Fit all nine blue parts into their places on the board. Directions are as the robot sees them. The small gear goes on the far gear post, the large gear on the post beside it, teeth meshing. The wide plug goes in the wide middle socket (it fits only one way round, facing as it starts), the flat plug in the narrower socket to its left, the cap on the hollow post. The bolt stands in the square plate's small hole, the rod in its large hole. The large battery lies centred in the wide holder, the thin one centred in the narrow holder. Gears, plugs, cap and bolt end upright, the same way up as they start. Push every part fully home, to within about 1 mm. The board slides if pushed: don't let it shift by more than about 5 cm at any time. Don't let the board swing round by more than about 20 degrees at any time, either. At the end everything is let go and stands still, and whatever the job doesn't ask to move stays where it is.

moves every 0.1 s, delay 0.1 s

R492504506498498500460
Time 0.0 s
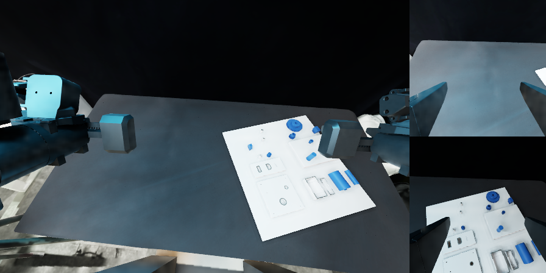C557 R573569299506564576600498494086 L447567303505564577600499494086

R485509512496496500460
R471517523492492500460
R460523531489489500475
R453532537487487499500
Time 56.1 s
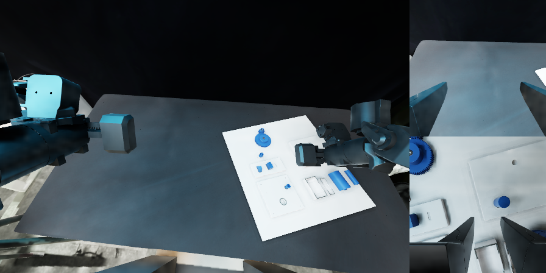C557 R587619307501594533600500497030 L447567303505564577600499494086

R511499511
R504499504
hold
hold
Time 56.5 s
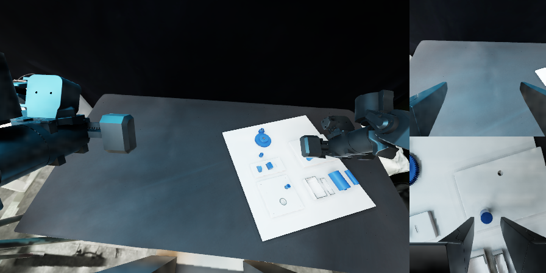C557 R592619310501595530600500496030 L447567303505564577600499494086

hold
R500504501
R501508502
R501514501
R500518501
R500516501
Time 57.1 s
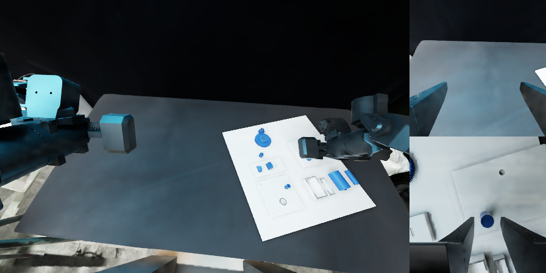C557 R592623311501595530600500496030 L447567303505564577600499494086

R500513500
R500507500
R500502500
hold
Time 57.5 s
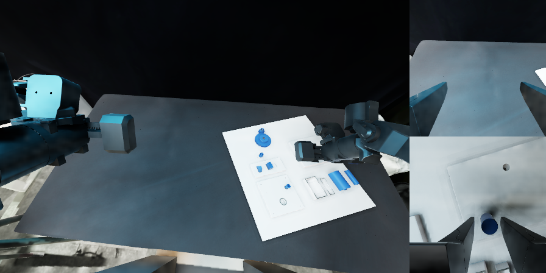C557 R592627311501595530600500496030 L447567303505564577600499494086

hold
R500500501500500500477
R500500501500500500477
R500500500500500500490
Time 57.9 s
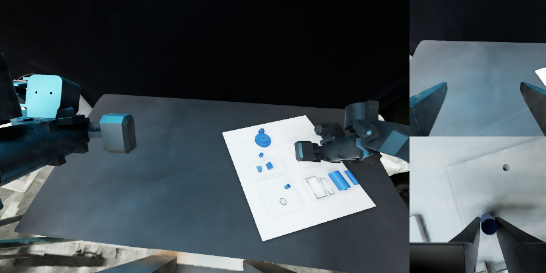C557 R592627311501595530600500496015 L447567303505564577600499494086

hold
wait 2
R500493499500500500504
R500486499
R499476499
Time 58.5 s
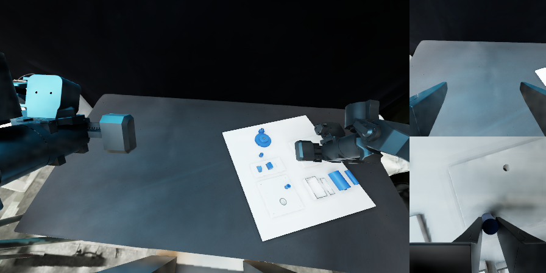C557 R591626311501595530600500496012 L447567303505564577600499494086

R498472498
R492478491500499499500
R485487484500498500500
R476496473500496500500
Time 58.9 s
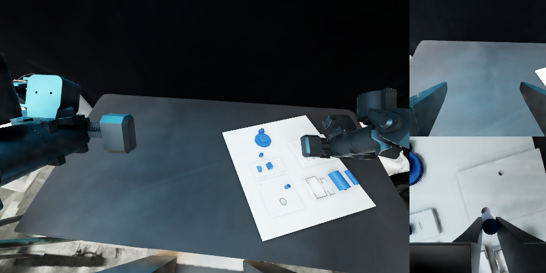C557 R590616309501595530600500497012 L447567303505564577600499494086

R471500467500495500500
R465502461500494500500
R463501459500493500500
R463501458500493500500
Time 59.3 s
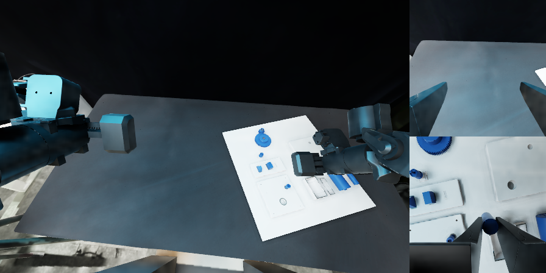C557 R578616295499595530600500505012 L447567303505564577600499494086

R464501459500493500500
R468506464500495500500
R472511468500495500500
R481515478500497500500
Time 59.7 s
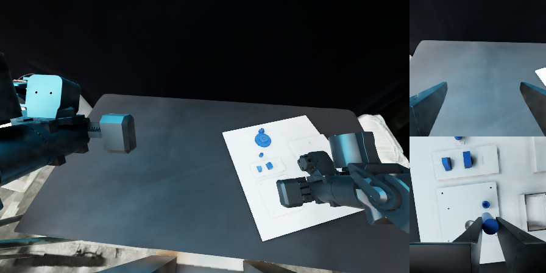C557 R564617280496595530599500514012 L447567303505564577600499494086

R488516487500498500500
R495513495
R498510498
R500506500
